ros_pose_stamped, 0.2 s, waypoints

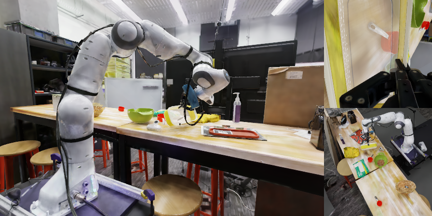R 552 -219 120, 31 79 -52, 18 49 85, 3. Camera -387 -553 239, 89 44 -13, 44 -90 1
pose: {position: {x: 0.5519, y: -0.2188, z: 0.1200}, orientation: {x: 0.160, y: 0.857, z: 0.481, w: 0.094}}
gripper: {position: 0.0035}

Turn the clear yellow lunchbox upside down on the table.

pose: {position: {x: 0.5491, y: -0.2382, z: 0.1097}, orientation: {x: 0.149, y: 0.783, z: 0.594, w: 0.111}}
gripper: {position: 0.0000}
